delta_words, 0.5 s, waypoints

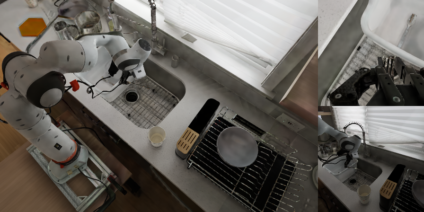R -217 997 669, -46 89 3, 15 4 99, 23. Camera 1042, 0 89 45, 100 0 0

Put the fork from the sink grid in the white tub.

R left 121 down 1 away 170 tipnear 1 cw 21 tipright 7 close 23
